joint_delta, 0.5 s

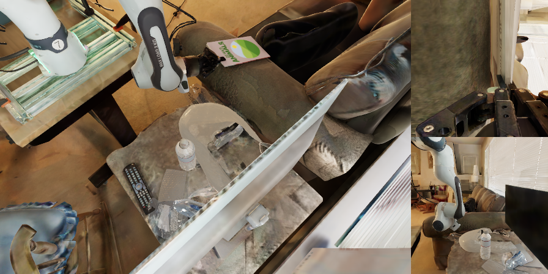R joints 24 48 6 -133 141 103 -96, 402 418 168, 36 91 -19, 2 20 98, 5. Camera 797 -120 814, -30 34 -89, 75 67 0

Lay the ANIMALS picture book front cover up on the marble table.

R461398481397432481518495
